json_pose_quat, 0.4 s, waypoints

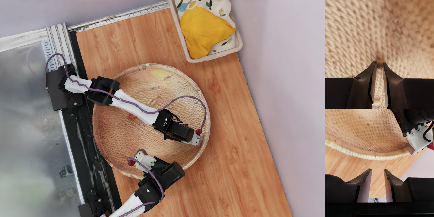R 320 -167 216, 22 37 -90, 72 56 41, 23. L 389 -34 32, 32 -23 -92, -56 -83 1, 12. Camera 282 -125 1493, 6 14 -99, 96 -28 2
{"right": {"position": [0.320, -0.167, 0.216], "rotation": [0.024, 0.412, 0.884, 0.220], "gripper": 0.023}, "left": {"position": [0.389, -0.034, 0.032], "rotation": [0.066, 0.937, -0.285, 0.193], "gripper": 0.012}}

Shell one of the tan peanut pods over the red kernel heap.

{"right": {"position": [0.338, -0.163, 0.227], "rotation": [0.048, 0.407, 0.881, 0.235]}, "left": {"position": [0.395, -0.045, 0.029], "rotation": [0.067, 0.930, -0.287, 0.220], "gripper": 0.007}}
